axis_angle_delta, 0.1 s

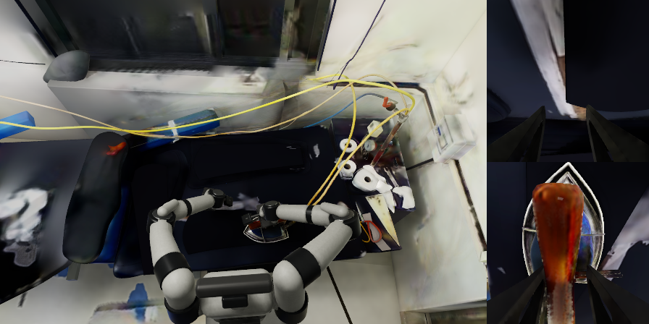R 337 -132 105, -1 1 -100, 98 20 -1, 44. L 454 145 65, 4 33 -94, -99 11 -1, 44. Camera -97 -33 1386, 51 -1 -86, -7 -100 -2

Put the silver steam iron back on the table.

right position: -0.2 -0.6 0.0; rotation: -0.29 0.19 -0.94 1.2; gripper: 0.0
left position: 0.0 0.0 0.0; gripper: 4.4
